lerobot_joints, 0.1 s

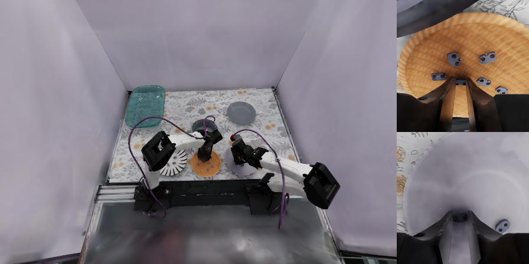R joints 43 62 26 -25 12 22, 174 -173 28, 48 16 -86, 31 -95 -1, 20. L joints -57 110 72 -46 -5 -41, 181 17 19, 13 -3 -99, -26 -97 0, 15. Camera -179 38 941, 51 1 -86, -2 -100 -2
{"right_j1.pos": 42.9, "right_j2.pos": 61.7, "right_j3.pos": 25.7, "right_j4.pos": -25.2, "right_j5.pos": 11.9, "right_j6.pos": 22.4, "right_grip.pos": 22, "left_j1.pos": -57.0, "left_j2.pos": 109.6, "left_j3.pos": 72.4, "left_j4.pos": -46.5, "left_j5.pos": -5.4, "left_j6.pos": -41.2, "left_grip.pos": 17}

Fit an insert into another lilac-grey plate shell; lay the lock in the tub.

{"right_j1.pos": 38.1, "right_j2.pos": 62.7, "right_j3.pos": 30.9, "right_j4.pos": -30.9, "right_j5.pos": 5.5, "right_j6.pos": 23.6, "right_grip.pos": 0, "left_j1.pos": -58.5, "left_j2.pos": 104.8, "left_j3.pos": 70.3, "left_j4.pos": -44.8, "left_j5.pos": -7.6, "left_j6.pos": -38.3, "left_grip.pos": 0}
